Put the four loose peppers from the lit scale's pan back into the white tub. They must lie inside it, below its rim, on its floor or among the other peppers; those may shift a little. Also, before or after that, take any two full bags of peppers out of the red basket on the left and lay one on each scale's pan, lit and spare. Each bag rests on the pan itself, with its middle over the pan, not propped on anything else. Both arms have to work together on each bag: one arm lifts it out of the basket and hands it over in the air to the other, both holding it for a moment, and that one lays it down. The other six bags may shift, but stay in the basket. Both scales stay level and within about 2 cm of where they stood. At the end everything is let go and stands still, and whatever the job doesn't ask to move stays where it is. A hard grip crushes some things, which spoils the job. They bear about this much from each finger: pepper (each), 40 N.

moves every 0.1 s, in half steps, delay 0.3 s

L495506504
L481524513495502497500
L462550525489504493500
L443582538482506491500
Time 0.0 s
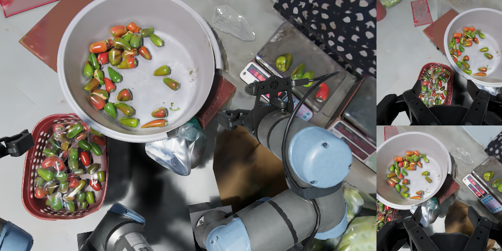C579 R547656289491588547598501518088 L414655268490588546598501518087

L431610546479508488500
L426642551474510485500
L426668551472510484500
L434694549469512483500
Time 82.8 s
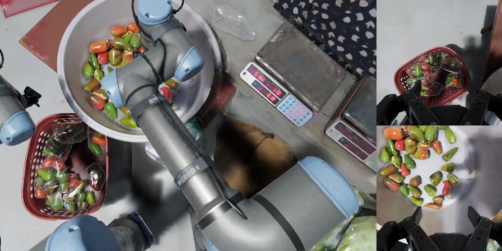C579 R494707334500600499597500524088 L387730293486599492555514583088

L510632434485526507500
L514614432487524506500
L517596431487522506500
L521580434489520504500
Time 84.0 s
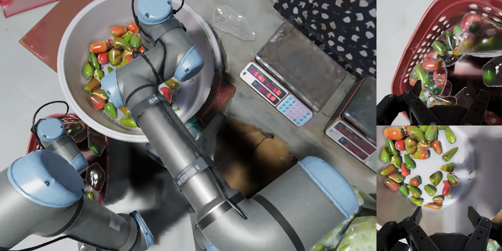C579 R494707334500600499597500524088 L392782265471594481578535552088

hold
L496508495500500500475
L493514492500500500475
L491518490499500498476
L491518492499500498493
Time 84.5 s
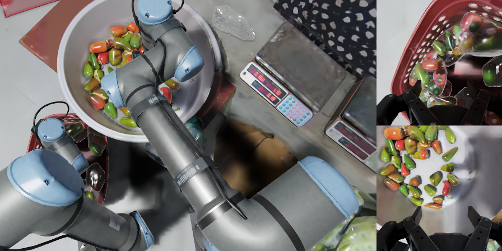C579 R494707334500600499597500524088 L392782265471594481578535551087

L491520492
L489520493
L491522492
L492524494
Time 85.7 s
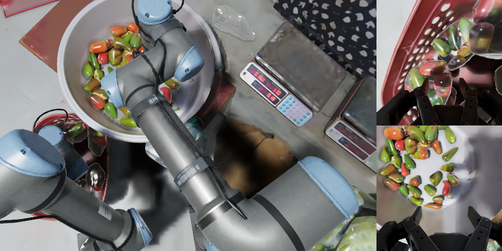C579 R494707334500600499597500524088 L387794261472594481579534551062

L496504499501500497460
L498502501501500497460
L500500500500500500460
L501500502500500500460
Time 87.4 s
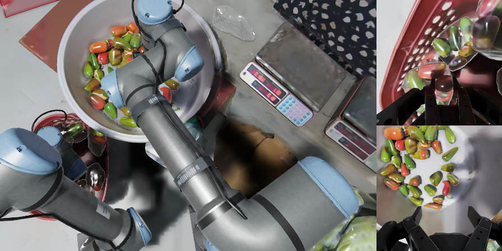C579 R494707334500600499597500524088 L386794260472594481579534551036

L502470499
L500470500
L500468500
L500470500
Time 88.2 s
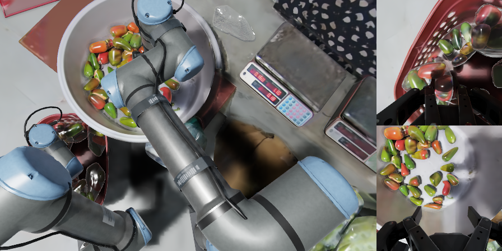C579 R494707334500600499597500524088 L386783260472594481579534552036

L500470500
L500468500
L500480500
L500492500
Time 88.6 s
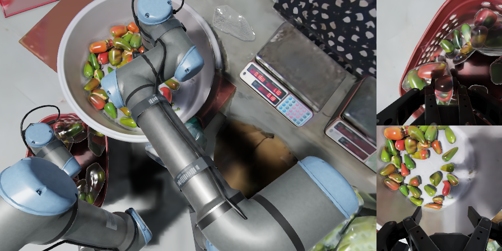C579 R494707334500600499597500524088 L386778260472594481579534551036

hold
hold
L501500502
L500496506502496499490
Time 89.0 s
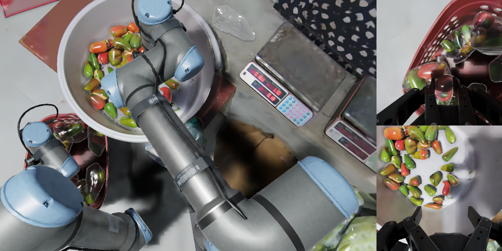C579 R494707334500600499597500524088 L386774260472594481579534552036

L499488517503488497490
L500480525507480496490
L500470534509474495490
L504460539510470492490
L506448544510464492490
L509438546511460490490
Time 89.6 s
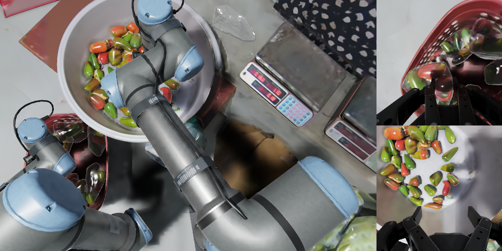C579 R494707334500600499597500524088 L386772263476595481575531559036

L513428546511456490490
L517414545509452489490
L523402543506448487490
L531390538506444485490
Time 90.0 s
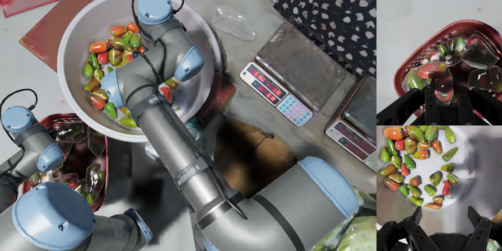C579 R494707334500600499597500524088 L388763271485597483560523577036

L538378534506442485490
L546368525502440487490
L552360519499440485490
L560356510497440484490
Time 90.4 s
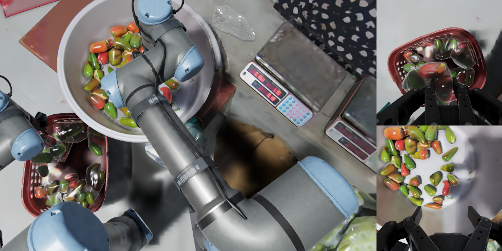C579 R494707334500600499597500524088 L392745278500599484533515593036

L566352502495440485490
L570352494493440485490
L575352486491442486490
L578358481491446486490
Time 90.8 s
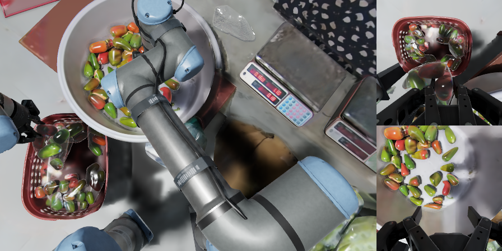C579 R494707334500600499597500524088 L402719281515598486496515599036

L580364474489450487490
L579374470489454487490
L574386469487458487490
L568400469488462489490
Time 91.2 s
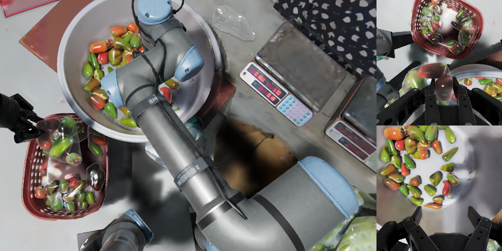C579 R494707334500600499597500524088 L416692278529595488463522590036

L560414472489468491490
L551430475492474494490
L538450481494482496490
L523470488497490497490
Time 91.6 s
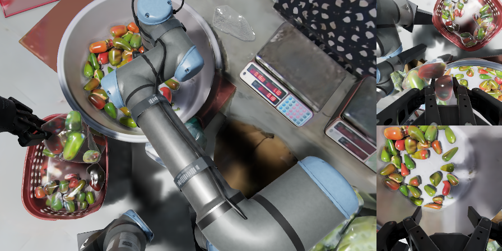C579 R494707334500600499597500524088 L429672273539592490443532575035

L511486494
L504496499
hold
hold
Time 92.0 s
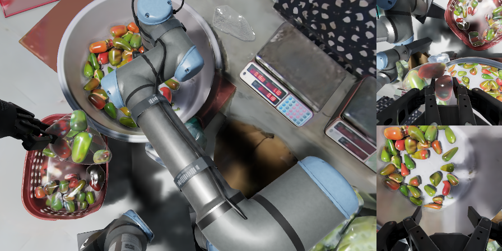C579 R494707334500600499597500524088 L435663270542590491436537567035

hold
R484484489502494506500
R443442460506476517500
R390384414511452532500
R353334365516430543500
R346306325521416550500
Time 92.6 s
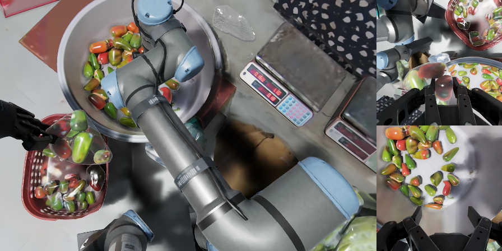C579 R493705332498600500596502526088 L436663269542590491436537567035

R364300303524412553500
R397316302523416549500
R433348328520432542500
R464402383513454527500
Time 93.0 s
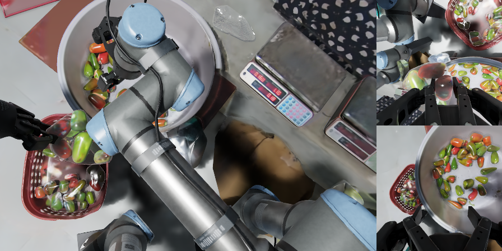C579 R467675307470595503572521566088 L436663269542590491436537567035

R487456447506480513500
R498490486501494504500
hold
hold
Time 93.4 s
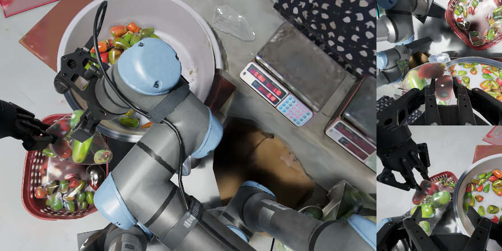C579 R456651280448585497536525590088 L436663269542590491436537567035

hold
hold
R494506500502500499485
R486514502502498499485
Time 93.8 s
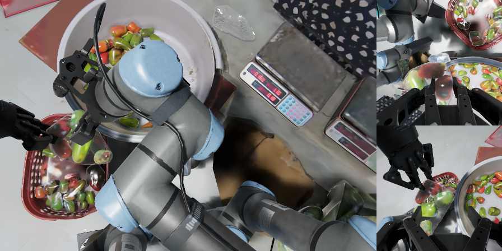C579 R456650279447585496534525591088 L436663269542590491436537567035

R488514502502498499485
R488514502
R487514500502498499500
R485514501
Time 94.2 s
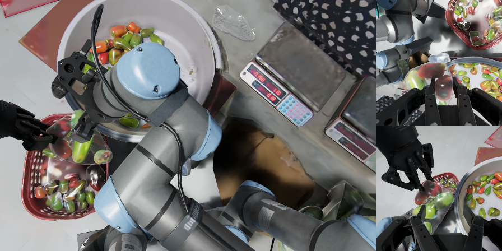C579 R454651279447585497534524591074 L436663269542590491436537567035

R489516499
R489516499
R491514499
R491512499
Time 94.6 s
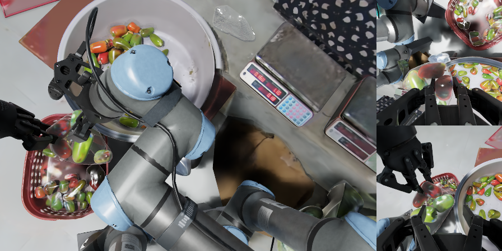C579 R452654279448585497533523592073 L436663269542590491436537567035

R493512498
R491512499
R494510500
R494510500
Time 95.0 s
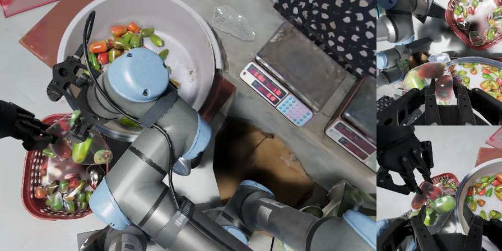C579 R451656279448585497533523592073 L436663269542590491436537567035

R496510499
R493510498
R494508500
R494508500
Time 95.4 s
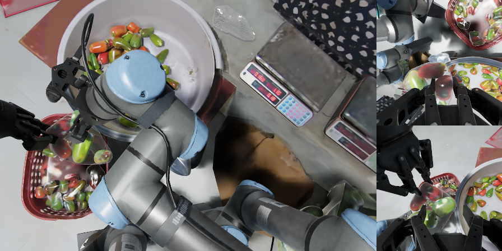C579 R450658279448585497533523592073 L436663269542590491436537567035

R496506499
R497506499
R496506499
R496506499
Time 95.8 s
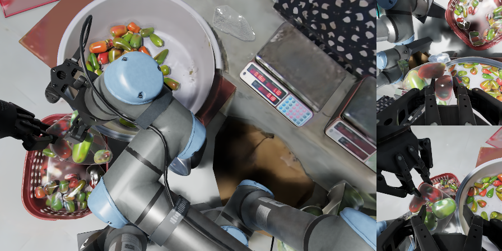C579 R449659279448585497533523592073 L436663269542590491436537567035

R496506499
R497506499
R496506499
R496506499
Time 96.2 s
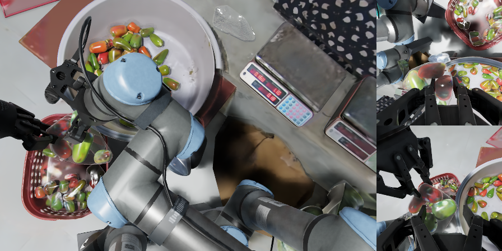C579 R449660279448585497533523592073 L436663269542590491436537567035

R496506499
R497506499
R496506499
R496506499
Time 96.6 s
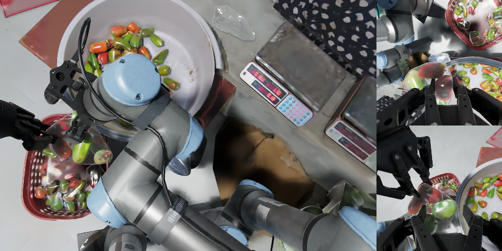C579 R448660279448585497533523592073 L436663269542590491436537567035

R497504499
R497502499499500498460
R499502498499500498460
R498500501500500500460
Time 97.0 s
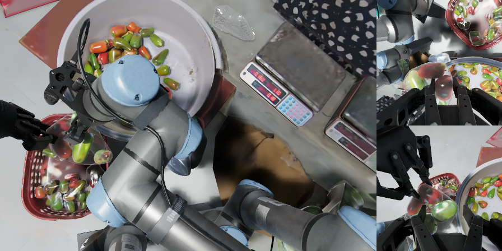C579 R448661279448585497533523592073 L436663269542590491436537567035

R500500500500500500460
R500500500500500500460
R499500498500500500460
R500500500500500500460
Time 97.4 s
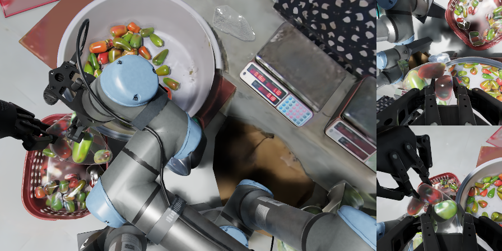C579 R448661279448585497533523592049 L436663270542590491436537567035

hold
hold
hold
hold
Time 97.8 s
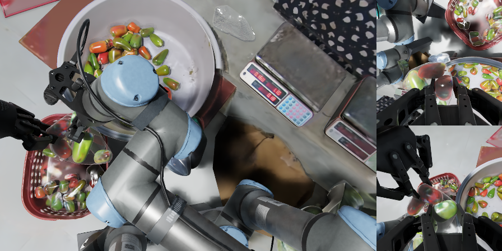C579 R448661279448585497533523592049 L436663269542590491436537567035

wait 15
L500498500500500500520
L498498501500500500520
L498498501500500500520
L498500501500500500512
L492490501
L488480502
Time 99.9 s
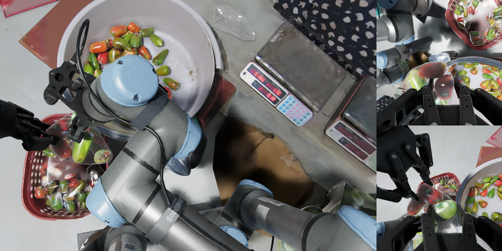C579 R448661279448585497533523592049 L436663269543590491436537567049

L484474503
L486474502
L486474502
L486474502
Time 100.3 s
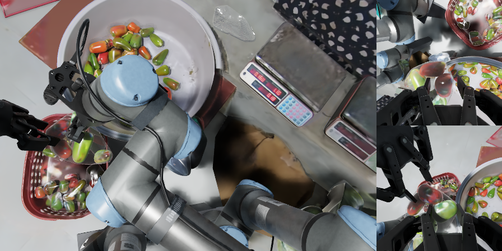C579 R448661279448585497533523592048 L435661270543590491436537567055

L486474502500500500533
L486474502500500500533
L486474502500500500532
L486474502500500500518
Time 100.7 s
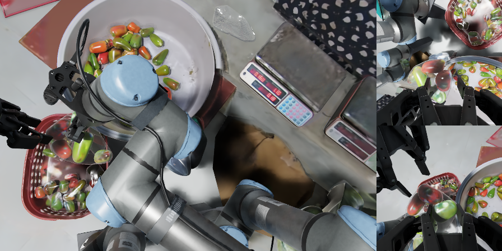C579 R448661279448585497533523592048 L433656270543590491436537567056

L490484501
L494494500
hold
hold
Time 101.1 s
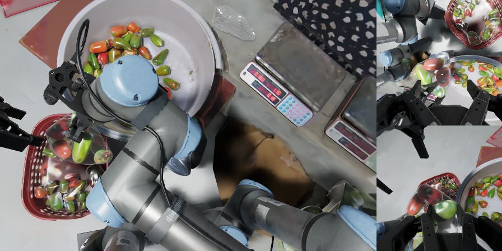C579 R448661279448585497533523592048 L430651271543590491436537568088

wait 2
R502502508500502500490
R510508530498510501490
R521516565498518501490
R537526599496528501490
R556532631495538504490
R581540659493546504490
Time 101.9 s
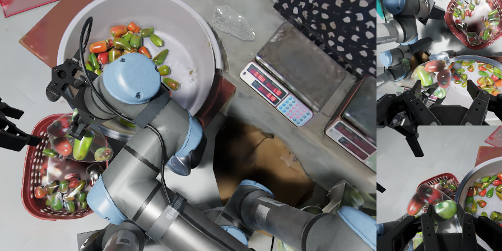C579 R449662282448585499536524590048 L430651271543590491436537568088

R609548677492554507490
R640558690492558507490
R674566696492564509490
R709574695492566509490
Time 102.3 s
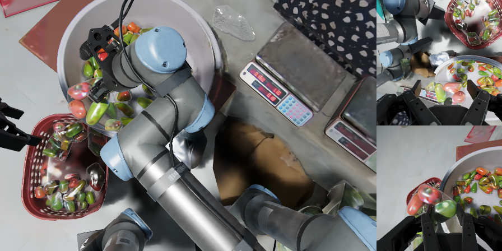C579 R460668307447584509556528578048 L430651271543590491436537568088

R741578684493570511490
R662552609494544508490
R681556596494546508490
R725566595495554510490
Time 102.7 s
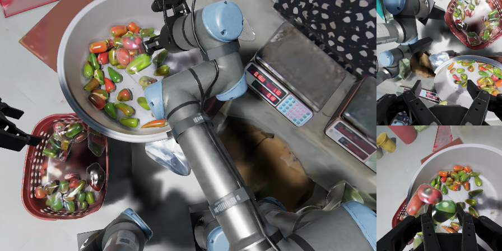C579 R494680342449582527581535548048 L430651271543590491436537568088

R701560581496548508490
R704560557499546509490
R739568544499550511490
R715564535499544509490
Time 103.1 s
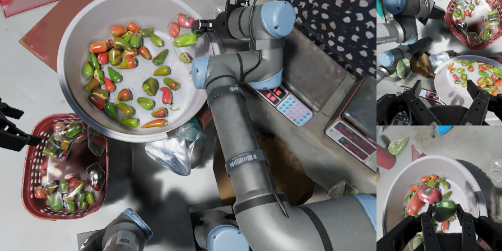C579 R532691362456580540590541517048 L430651271543590491436537568088

R706562512498542507490
R730566496499548509490
R704560492499542509490
R684554476499536509490
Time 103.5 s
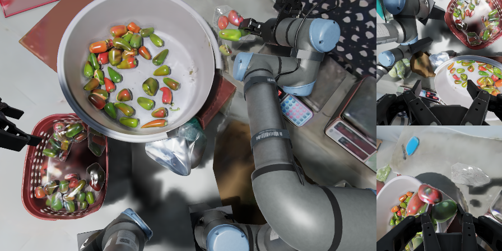C579 R569702370464578551589546492048 L430651271543590491436537568088

R694558462501538508490
R751576439501550510490
R708566434501542508490
R666554435501534508490
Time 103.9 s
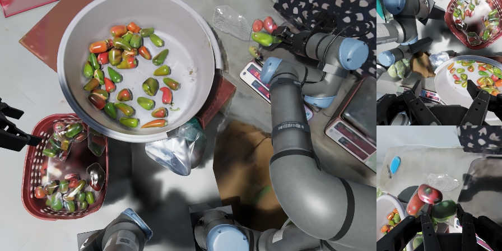C579 R606712367474577559581550470048 L430651271543590491436537568088

R622542447500526506490
R571526466501516504490
R531512486500506500490
R507504496
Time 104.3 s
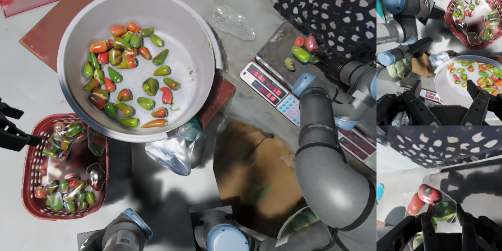C579 R644724355486575564568555450048 L430651271543590491436537568088

R501506497
R501506497
R502504499
R502504499
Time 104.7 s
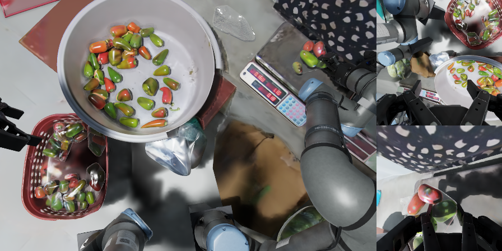C579 R650725353489575565565555448048 L430651271543590491436537568088

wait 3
R500508500
R500514500
R500520500
R498520501
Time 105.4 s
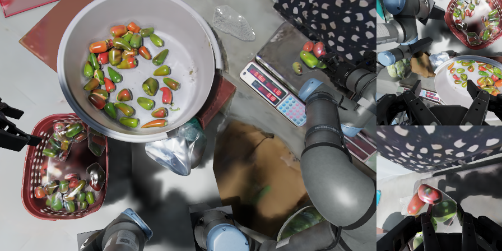C579 R650726353489575565565555448048 L430651271543590491436537568088

R498520501
R500518500
R500516500
R498512501
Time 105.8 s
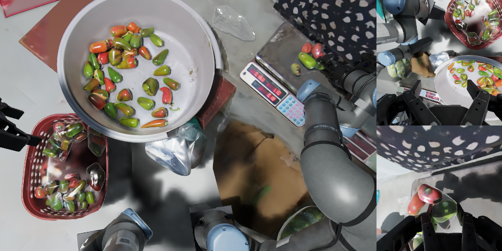C579 R650729353489575565565555448048 L430651271543590491436537568088

R497506499500500500520
R499502498500500500520
R499498498500500500520
R500496500500500500516
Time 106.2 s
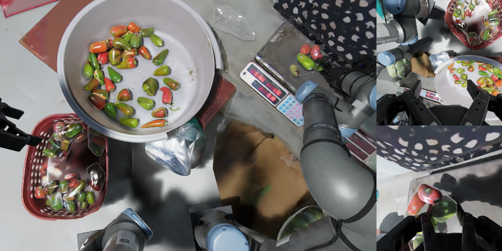C579 R650732353489575565565555447048 L430651271543590491436537568088

R500490494
R502482487
R502474480
R502474480
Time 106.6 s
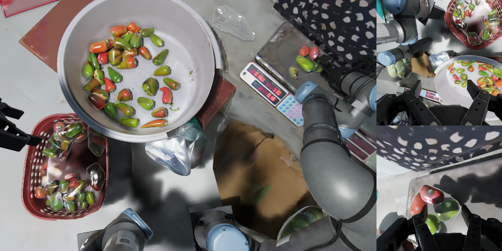C579 R650732352489575565565555447068 L430651271543590491436537568088

R502474480
R502476480
R502476480500500500520
R502476480500500500520
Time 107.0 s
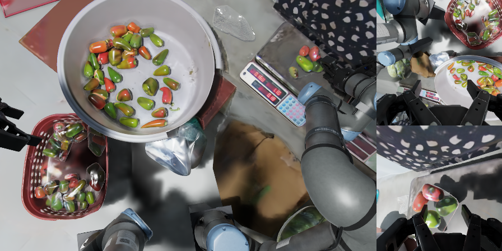C579 R651728349489575565565555447068 L430651271543590491436537568088

R502476480500500500520
R502476480503500501508
R502484487
R500490494
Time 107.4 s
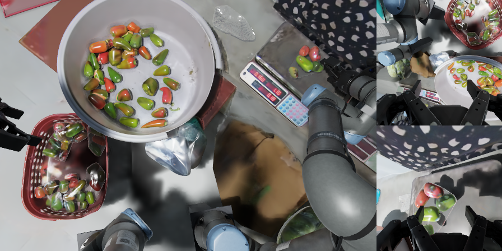C579 R651724346489575565565555447084 L430651271543590491436537568088

R500496500
hold
hold
hold
